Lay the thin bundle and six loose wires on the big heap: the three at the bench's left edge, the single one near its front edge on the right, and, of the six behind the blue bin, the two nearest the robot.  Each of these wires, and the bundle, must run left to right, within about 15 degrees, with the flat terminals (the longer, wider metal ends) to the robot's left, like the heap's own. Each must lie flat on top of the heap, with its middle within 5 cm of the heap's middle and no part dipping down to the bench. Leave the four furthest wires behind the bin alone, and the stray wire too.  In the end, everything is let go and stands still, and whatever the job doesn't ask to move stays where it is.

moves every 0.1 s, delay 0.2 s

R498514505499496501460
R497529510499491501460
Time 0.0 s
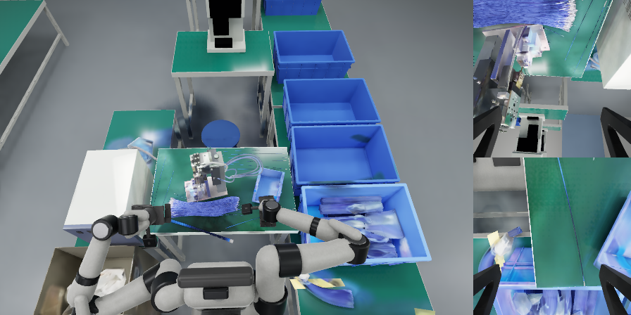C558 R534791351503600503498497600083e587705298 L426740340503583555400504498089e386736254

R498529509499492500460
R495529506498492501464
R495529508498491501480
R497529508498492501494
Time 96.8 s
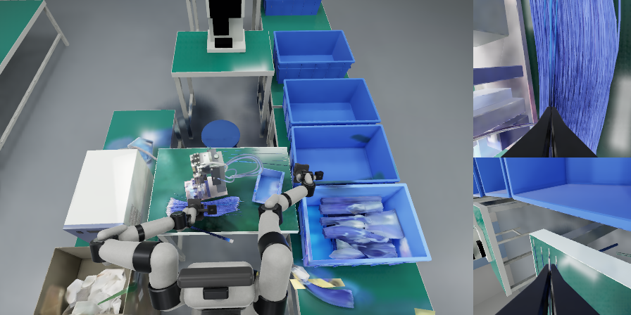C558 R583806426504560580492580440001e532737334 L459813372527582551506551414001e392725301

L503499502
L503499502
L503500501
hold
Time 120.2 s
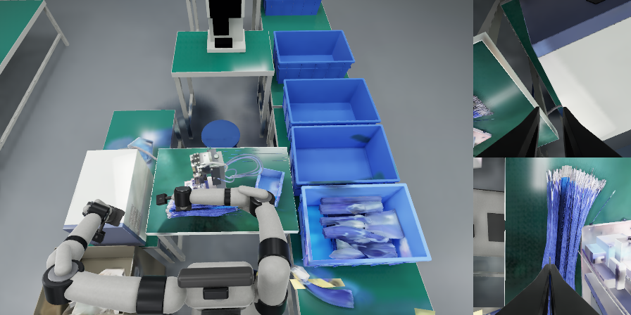C558 R439786360486599509487489599001e519719336 L370778347485595528408476530020e394681270

R479525506511502494500
R478526504510502494500e460508487
R479526507509502494500e458505484
R480523505507501495500
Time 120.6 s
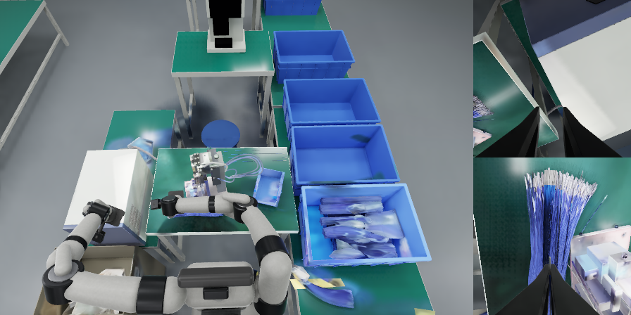C558 R432798366499596527490473596001e503724331 L370778347485595528408476530020e394681270

R482515501506500497500
R486513501504499499500
R490513502
R495513502501498500500
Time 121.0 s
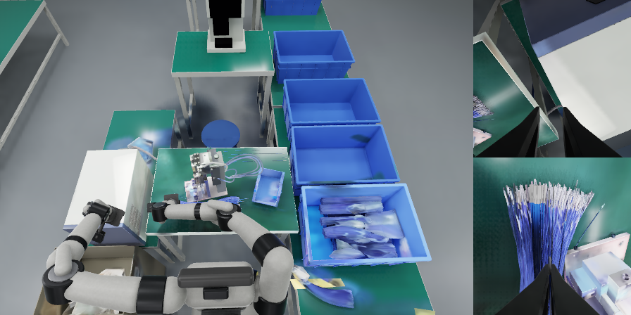C558 R427805367503594533490468594001e494726327 L370778347485595528408476530020e394681270

R495510502
R495508501
R495505501
R496505500501499500500
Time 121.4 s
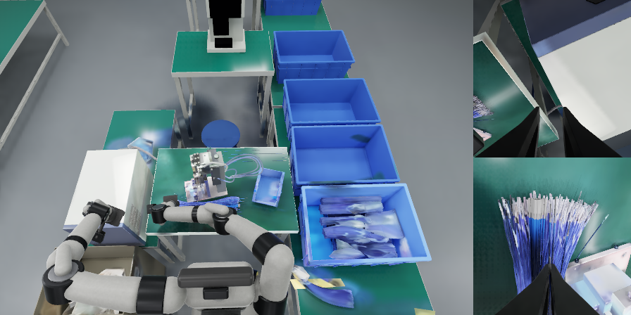C558 R426810369503594534488467594001e490728324 L370778347485595528408476530020e394681270

R496505500
R496506500
R497505501501498500500
R497503500
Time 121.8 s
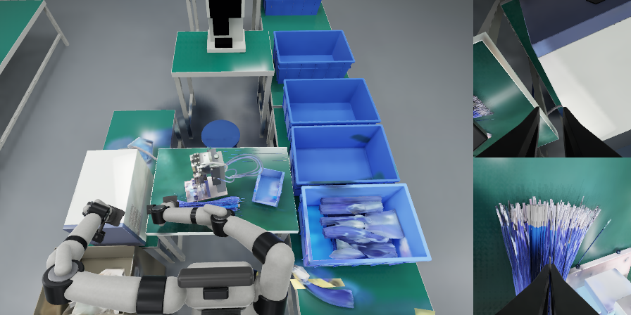C558 R426812369504594534488466593001e489729323 L370778347485595528408476530020e394681270

R497501499
R498500500
R498499500
hold
